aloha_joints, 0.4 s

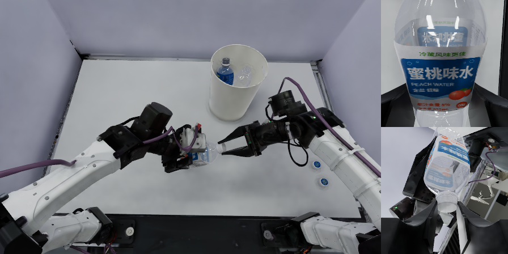R joints 21 78 65 -55 -49 91, 207 -65 241, -3 80 -61, -87 -32 -38, 27. L joints -40 75 58 -34 33 35, 204 40 163, 5 -75 -66, -100 -6 -1, 54. Camera -27 29 799, 47 0 -88, 2 -100 1
[-0.697, 1.316, 1.008, -0.590, 0.581, 0.614, 0.58, 0.364, 1.366, 1.143, -0.963, -0.850, 1.587, 0.29]

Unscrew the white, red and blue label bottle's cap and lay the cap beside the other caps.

[-0.696, 1.317, 1.010, -0.592, 0.581, 0.616, 0.16, 0.407, 1.443, 1.299, -0.985, -0.829, 0.680, 0.00]
